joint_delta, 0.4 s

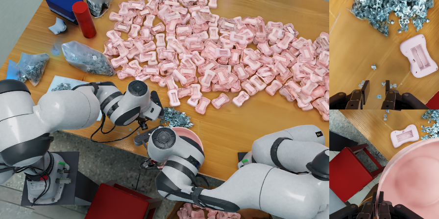R joints 15 -38 77 -143 48 128 32, -16 -15 167, 2 7 -100, 44 -89 -6, 7. L joints 58 -15 -126 -143 -22 148 21, 198 60 59, 1 3 -100, -95 -32 -2, 32. Camera -264 -29 1292, 39 -2 -92, -2 -100 1

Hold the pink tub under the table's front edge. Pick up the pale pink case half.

R246585786703445490324493 L498501499500494502489540
